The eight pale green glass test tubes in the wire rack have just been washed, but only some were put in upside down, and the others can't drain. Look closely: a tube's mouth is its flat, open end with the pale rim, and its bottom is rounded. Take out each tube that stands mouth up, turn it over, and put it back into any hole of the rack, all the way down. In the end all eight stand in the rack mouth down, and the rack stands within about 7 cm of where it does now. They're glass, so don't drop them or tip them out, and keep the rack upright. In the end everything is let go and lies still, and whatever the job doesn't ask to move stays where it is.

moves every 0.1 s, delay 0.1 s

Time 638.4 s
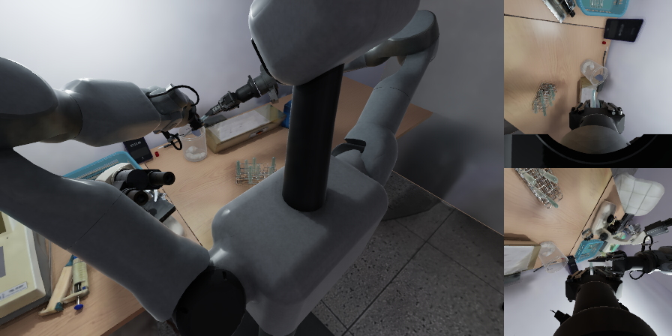C543 R461618439412542477489435424010e603552418 L458623440511564576439444556024e427536305

L500499500500500500477
L500500500500500500489
R500502501 L501500500500500500491
R501501501501500500519 L501500500500500500491e494505499
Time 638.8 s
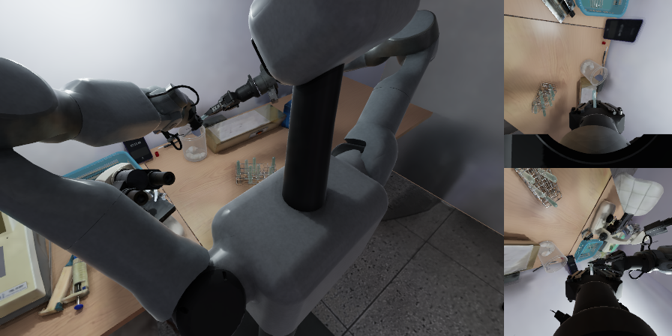C543 R461617439412541476490435424010e603552418 L458623440511564576439444556010e427536305

R501501502501500500519 L501500500500500500491e494505499
R504497504500500500516
R506493506500500500505
R504493505
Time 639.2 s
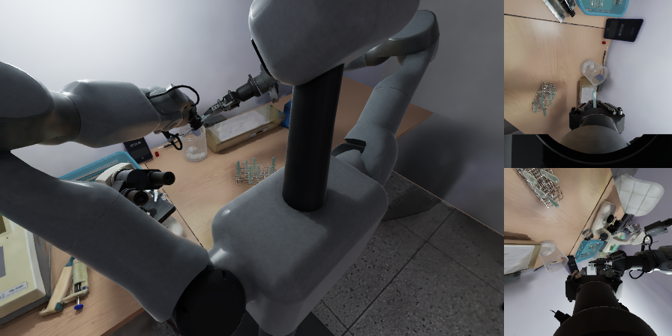C543 R462617440412542476490436424027e603552418 L458623440511564576439444556010e426538305

R501496502 L499500500497486483491
L499500500495472466491
R500499500 L501500500495468462491
R499499500 L502500500494468462491
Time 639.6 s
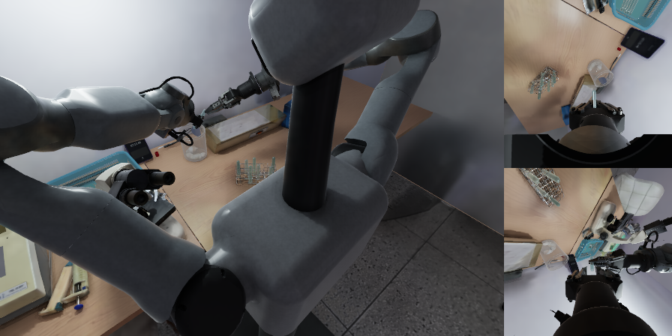C543 R462616441412542477490436424027e604552417 L457622440511564576412471537010e421542304

L503500500494469462491
R498499500 L501499501495468462491
L500498501495468462491
L500498501495468462491
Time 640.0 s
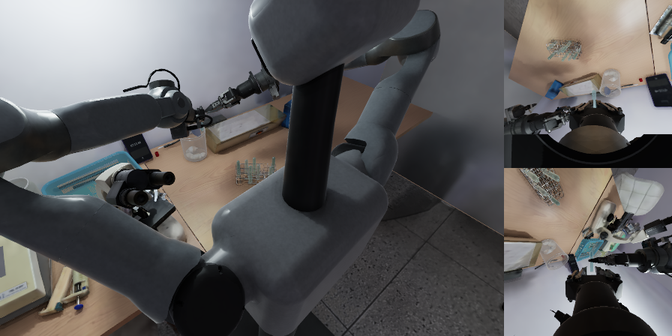C543 R462616441412542477490436424027e604552418 L458623440511565575405529489010e415549305

R498500499 L499498501495468462491
R498500500 L500498501495468462491
R498500500 L499498502495468462491e490516503
L500498502495468462491e490518503
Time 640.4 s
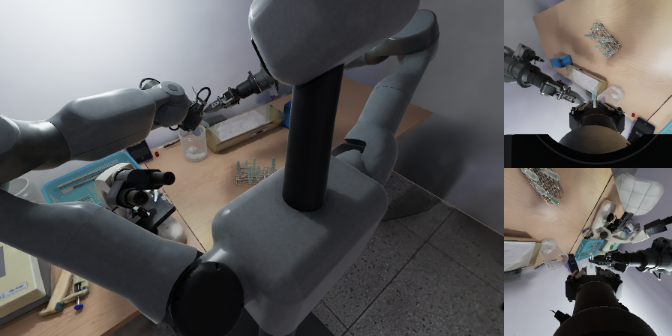C543 R461616441412542477490436424027e603552418 L458623440511565575452570447010e411556306

R498499500 L498497502496467462491
R498499501 L500497502496467461491
R498499501 L500498502495468461491
L500497502495468461491e497508501
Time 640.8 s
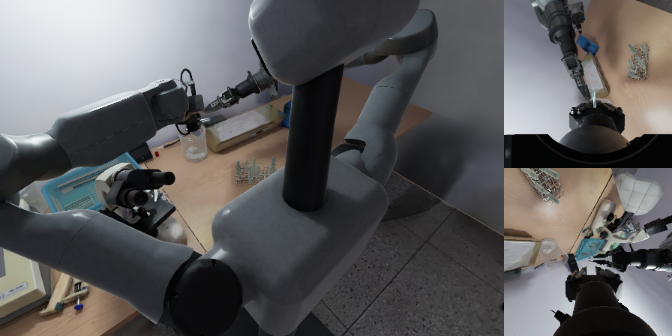C543 R461615442412542477490436424027e602552418 L458623439510565576527571435010e406565308

R498501498 L499497502496467461491e506484496
R497502497 L494497502495464461491
R496505496500500499495 L494500501496475474491
R496506496500500499495 L494501501497488488491e508482498
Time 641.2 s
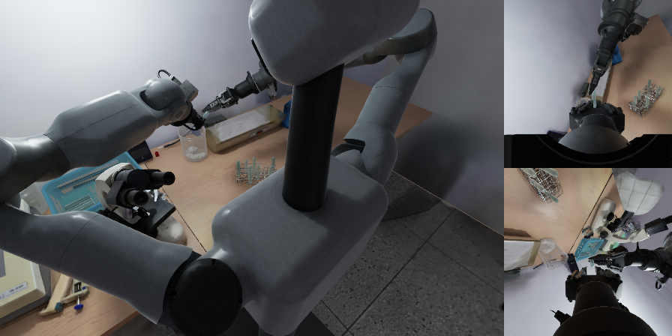C543 R460616441412542477490436424027e602551418 L459623440512564576579541454010e406566308

R497505496 L496499502e511476497
R498503497500500500476 L497496502
R499501498500500500477 L498498501
R500501499500500500487 L500498502e506488499
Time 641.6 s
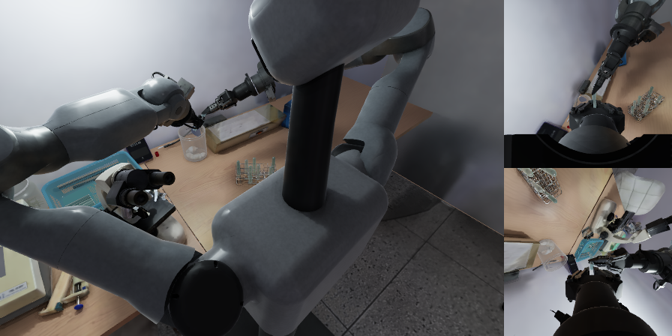C543 R459617440412542477489436424012e601551419 L458623439511565576584535458010e409560307

R500502501500500500491 L500498502e506488499
R500501501500500500491 L499498501
R500502500500500500491
hold
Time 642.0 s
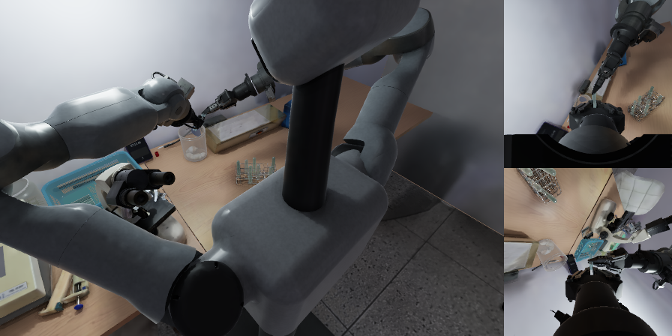C543 R459617440412542477490435424010e601551419 L457623440511565576584535458010e410558307

hold
L500499500501500500519
L500499500501500500519
R502505505 L500500500500500500515e511481499
R502508511 L500502499e515476499
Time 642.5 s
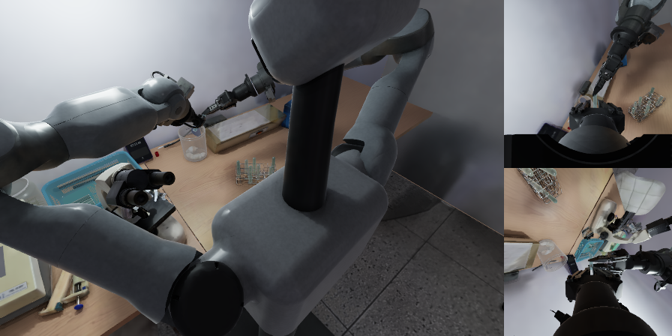C543 R459618440412542477490436424010e600551419 L458622440511564576584535459026e410557306

R506511513505495498491 L498502499
R510513512511488495491 L499502499
R514509509513486494491 Le515479499
R518508504513486494491 Le519474499
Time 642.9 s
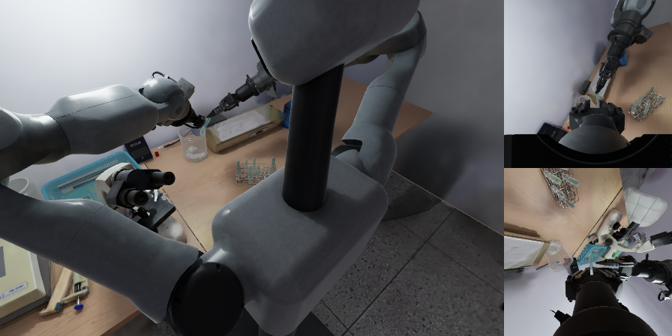C543 R463623444418549471496444417010e597552421 L458623440511564576584535459027e413552306

R521507499513485495491 L498500500502514518500
R523506498513485495491 L499501500505529534500
R524506497514486494491 L501500499505533539500
R525504495514486495491 L500502497505532539500e532468500
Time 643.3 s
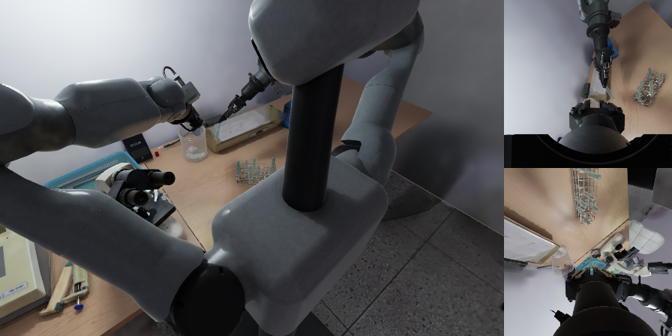C543 R473628443430562464511461409010e595549420 L457622441511563577553561442027e420543307

R526503493513485495491 L500503496504533539500
R527505492513485494491 L498505494503532539500
R527505491514485494491 L496504494503532539500
R528505489513485494491 L496504493503532540500e521484499
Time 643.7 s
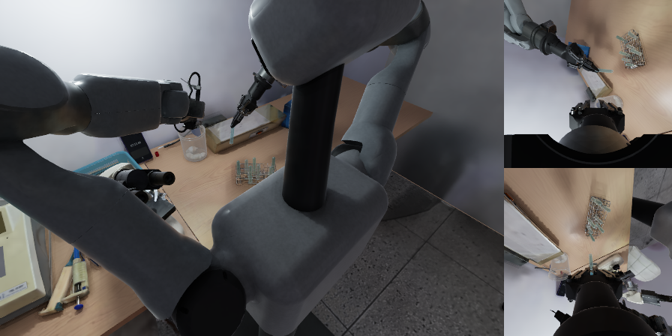C543 R484632441444574464529477407010e595545416 L459621442512562578479578441027e430534308

R528506488513485494491 L495505493503532540500e517488499
R528507489513485495491e511495488 L496506493503532539500
R528508488513484495491e513498489 L493507492502531540500
R526509487513484495491 L490507491502530541500
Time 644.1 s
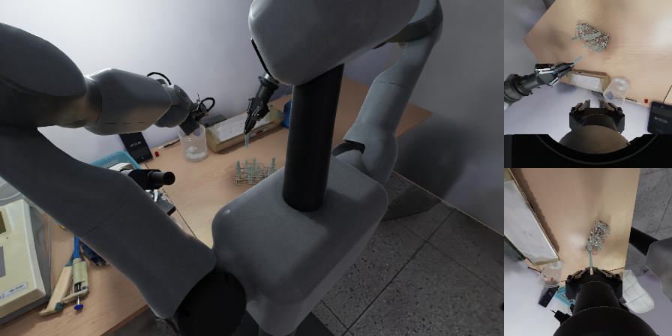C543 R497636437459586469548492413010e597541411 L460621442514561578416549476027e436530308

R524512487512486495491 L488506492502529541500e508494497
R523515489512487495491 L486506492503528541500e501498496
R515515492507492497491 L487505494503528539500
R507513494e510511505 L486507493502528540500
